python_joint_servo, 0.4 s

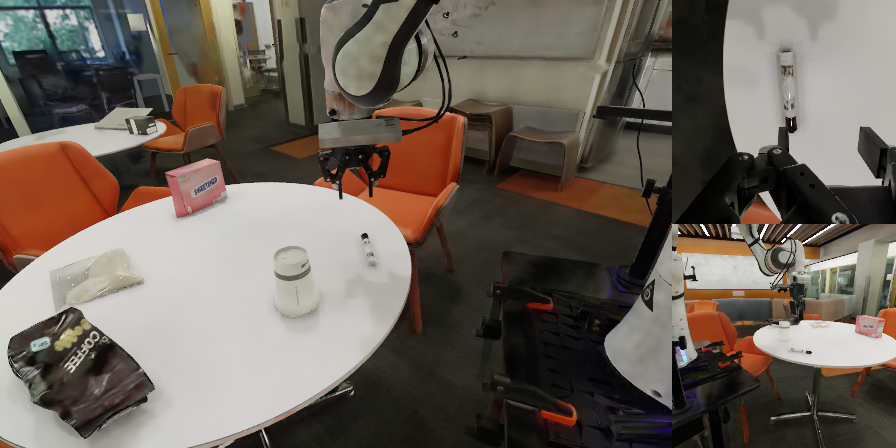R joints 2 9 -21 -134 -6 145 54, 497 -186 160, 2 -12 -99, 93 36 -3, 58. Camera 280 456 463, 33 -81 -48, -93 -35 -5
arm.servo_j([0.041, 0.155, -0.367, -2.336, -0.102, 2.539, 0.947])
arm.gripper.move(0.058)

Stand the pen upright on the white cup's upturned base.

arm.servo_j([-0.168, 0.382, -0.277, -2.121, 0.244, 2.365, 0.516])
